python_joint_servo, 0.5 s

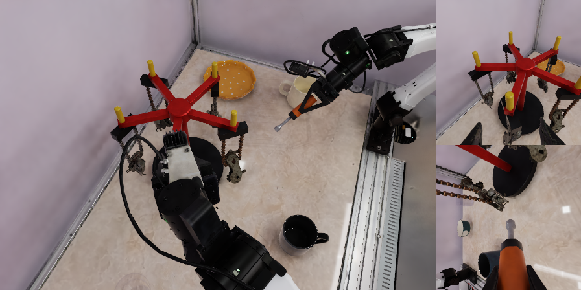R joints 30 62 51 -30 -17 50, 259 -192 219, 49 62 -62, 0 -71 -71, 24. L joints -19 91 94 -24 27 11, 427 176 379, 64 -70 -31, -74 -67 -1, 54. Camera 242 413 885, 23 -50 -83, -91 -41 0
right.servo_j([0.523, 1.074, 0.895, -0.516, -0.298, 0.874])
right.gripper.move(0.024)
left.servo_j([-0.327, 1.584, 1.643, -0.412, 0.475, 0.186])
left.gripper.move(0.054)

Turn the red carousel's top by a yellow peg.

right.servo_j([0.524, 1.074, 0.893, -0.516, -0.298, 0.874])
right.gripper.move(0.000)
left.servo_j([-0.308, 1.670, 1.726, -0.516, 0.521, 0.230])
